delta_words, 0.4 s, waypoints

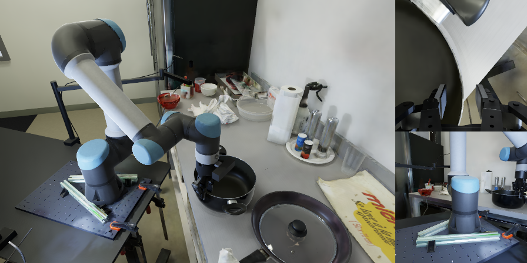R 30 635 592, 0 100 0, -63 0 -78, 34. Camera 746, 0 54 84, 100 0 0

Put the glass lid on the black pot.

R right 70 up 50 near 20 ccw 7 open 12
